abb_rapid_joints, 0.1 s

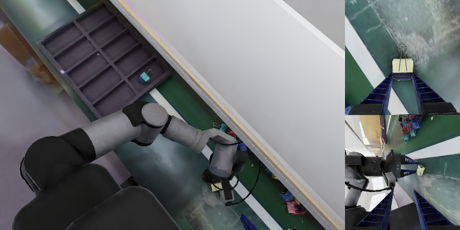R joints -6 -50 -2 -76 -120 87 -101, 294 -244 143, 21 91 -36, -8 -35 -93, 48. L joints -71 11 -70 -60 77 66 149, 323 -106 15, -17 -30 -94, -87 49 0, 45. Camera 183 8 1015, 18 22 -96, 76 -65 0
T_ROB_R: MoveAbsJ [-6.0,-50.1,-1.9,-76.1,-120.3,87.2,-100.5], vmax, fine, tool0;
T_ROB_R: g_MoveTo 47.7;
T_ROB_L: MoveAbsJ [-70.5,11.0,-70.3,-59.8,76.9,66.1,149.1], vmax, fine, tool0;
T_ROB_L: g_MoveTo 44.7;

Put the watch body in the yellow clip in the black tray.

T_ROB_R: g_MoveTo 47.8;
T_ROB_L: MoveAbsJ [-70.9,12.2,-70.1,-62.5,77.0,67.0,147.5], vmax, fine, tool0;
T_ROB_L: g_MoveTo 0.0;
